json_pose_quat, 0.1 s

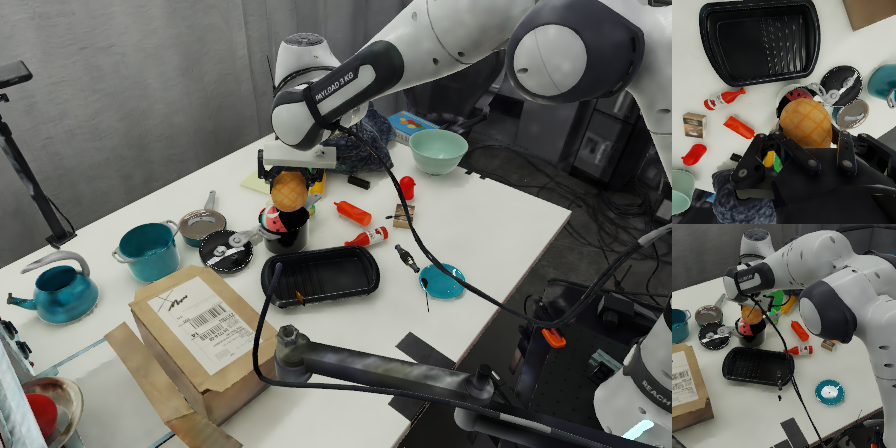R 743 46 158, 18 2 -98, 67 73 14, 72. Camera 109 588 747, 52 -57 -64, -74 -67 0
{"arm": {"position": [0.743, 0.046, 0.158], "rotation": [0.080, 0.363, 0.927, 0.042], "gripper": 0.072}}

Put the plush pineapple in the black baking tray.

{"arm": {"position": [0.741, 0.046, 0.163], "rotation": [0.085, 0.361, 0.928, 0.043], "gripper": 0.031}}
